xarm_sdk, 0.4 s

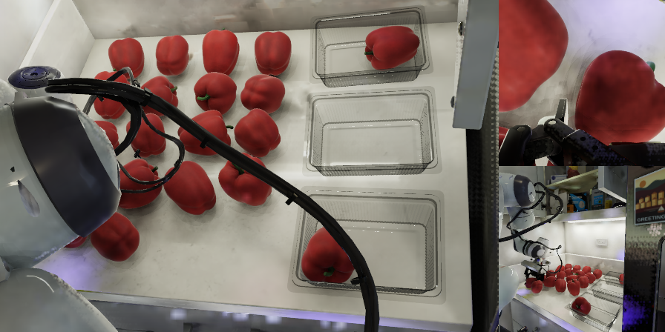R 462 316 27, -13 29 -95, -19 93 31, 87. Camera -34 -200 848, 57 18 -80, 1 -98 -21
arm.set_servo_cartesian([461.7, 315.9, 26.7, 162.0, -3.9, -167.3])
arm.set_gripper_position(850)

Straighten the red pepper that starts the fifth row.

arm.set_servo_cartesian([458.0, 318.9, 27.4, 160.9, -3.7, -167.7])
arm.set_gripper_position(421)
